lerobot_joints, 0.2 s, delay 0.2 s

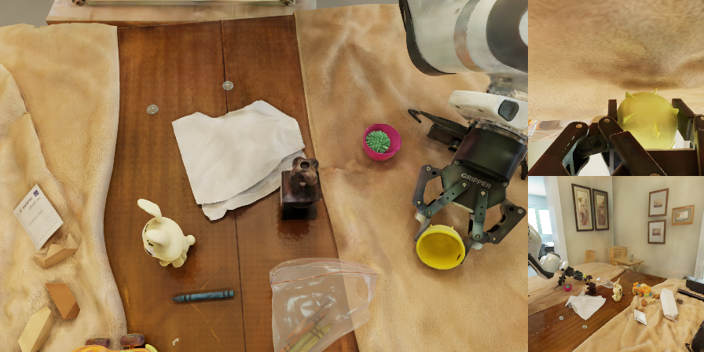R joints 51 60 -7 -74 -71 122 126, 664 428 33, 75 -43 -50, 50 87 0, 55. Camera 818 189 545, -45 -1 -89, -1 100 0
{"j1.pos": 51.0, "j2.pos": 60.5, "j3.pos": -7.1, "j4.pos": -74.1, "j5.pos": -70.6, "j6.pos": 122.3, "j7.pos": 126.1, "grip.pos": 62}

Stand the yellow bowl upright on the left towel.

{"j1.pos": 51.9, "j2.pos": 60.7, "j3.pos": -7.1, "j4.pos": -73.4, "j5.pos": -70.5, "j6.pos": 121.5, "j7.pos": 125.6, "grip.pos": 86}
